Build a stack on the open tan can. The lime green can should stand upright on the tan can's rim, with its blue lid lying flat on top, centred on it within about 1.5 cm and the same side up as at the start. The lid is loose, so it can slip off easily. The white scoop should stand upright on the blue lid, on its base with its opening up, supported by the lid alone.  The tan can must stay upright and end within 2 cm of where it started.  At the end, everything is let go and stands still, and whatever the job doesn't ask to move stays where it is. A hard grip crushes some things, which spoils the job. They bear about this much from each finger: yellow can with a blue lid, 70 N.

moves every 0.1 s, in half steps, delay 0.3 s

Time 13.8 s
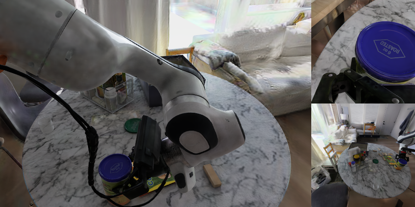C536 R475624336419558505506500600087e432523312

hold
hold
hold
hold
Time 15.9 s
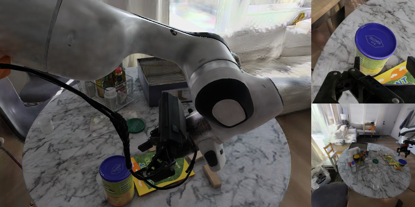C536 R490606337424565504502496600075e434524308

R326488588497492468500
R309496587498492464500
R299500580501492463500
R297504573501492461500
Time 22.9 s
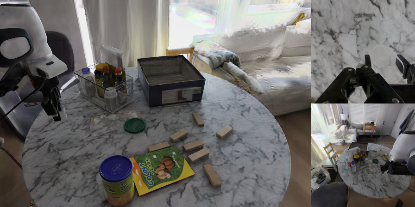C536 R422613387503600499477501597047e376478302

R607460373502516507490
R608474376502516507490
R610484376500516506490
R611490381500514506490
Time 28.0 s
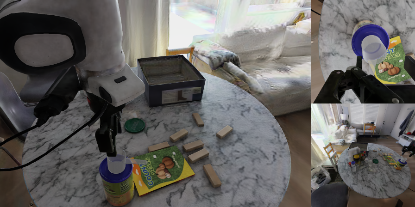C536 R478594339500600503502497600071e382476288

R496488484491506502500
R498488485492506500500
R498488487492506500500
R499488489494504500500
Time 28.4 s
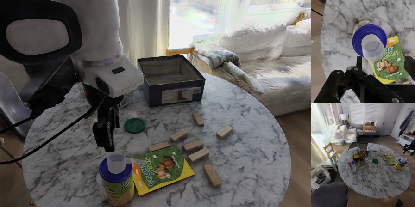C536 R478590338500600503502497600071e380476286

R497490495
R499494498
hold
hold
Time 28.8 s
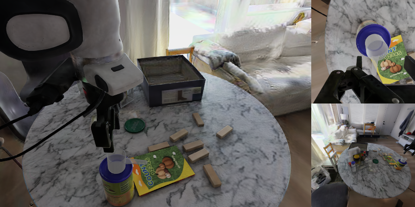C536 R478589336500600500504500600071e380476286

hold
hold
hold
hold
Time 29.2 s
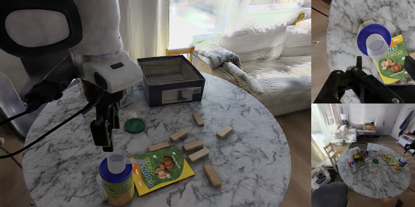C536 R478589336500600500504500600071e379476286

hold
hold
hold
hold
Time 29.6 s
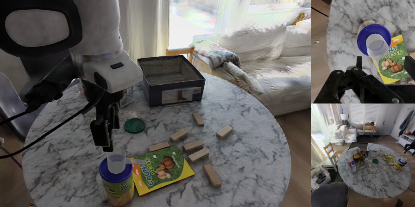C536 R478589336500600500504500600071e379476286

hold
hold
hold
hold
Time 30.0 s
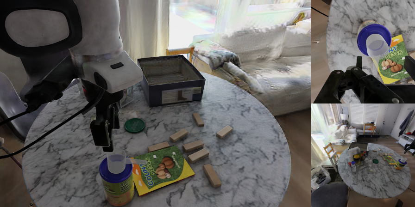C536 R478589336500600500504500600071e379476286

hold
hold
hold
hold
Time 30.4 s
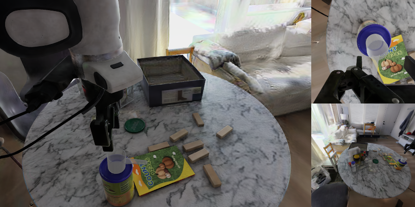C536 R478589336500600500504500600071e379476286

done
